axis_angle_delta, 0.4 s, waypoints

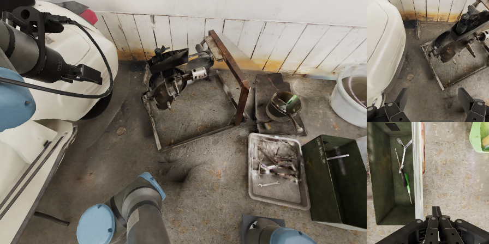R 201 -819 329, 0 0 -100, -11 -99 0, 1. L 372 340 617, 49 2 -87, 0 -100 -2, 88. Camera 73 0 939, 49 10 -87, 11 -99 -5

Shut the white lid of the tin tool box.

right position: 0.3 2.7 -0.6; rotation: -0.28 -0.96 -0.04 0.1; gripper: 0.0
